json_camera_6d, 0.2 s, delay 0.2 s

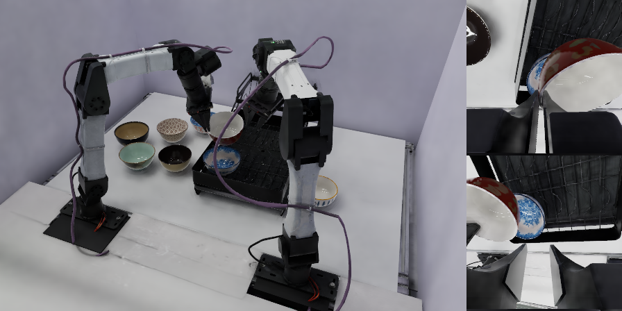R 60 -91 1070, -8 53 84, 79 55 -27, 30. L -81 -91 1153, 25 62 74, 97 -16 -20, 5. Camera 820, 0 -80 -60
{"right": {"position": [0.060, -0.091, 1.070], "rotation": [0.610, -0.643, 0.462, 0.788, 0.553, -0.270], "gripper": 0.030}, "left": {"position": [-0.081, -0.091, 1.153], "rotation": [0.003, -0.765, 0.643, 0.967, -0.160, -0.196], "gripper": 0.005}}

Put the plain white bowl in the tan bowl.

{"right": {"position": [0.183, -0.023, 1.075], "rotation": [0.640, -0.564, 0.522, 0.768, 0.507, -0.392], "gripper": 0.030}, "left": {"position": [-0.182, -0.133, 1.217], "rotation": [-0.303, -0.686, 0.662, 0.930, -0.365, 0.049], "gripper": 0.000}}
